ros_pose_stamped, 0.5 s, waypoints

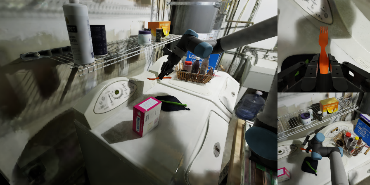R 613 -62 152, 36 33 -87, 70 -71 1, 17. Camera 275 679 498, 48 -71 -51, -81 -59 5
pose: {position: {x: 0.6133, y: -0.0624, z: 0.1516}, orientation: {x: -0.895, y: -0.368, z: -0.235, w: 0.089}}
gripper: {position: 0.0171}

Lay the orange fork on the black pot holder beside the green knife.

pose: {position: {x: 0.5604, y: -0.0701, z: 0.0563}, orientation: {x: -0.900, y: -0.352, z: -0.240, w: 0.096}}
gripper: {position: 0.0000}
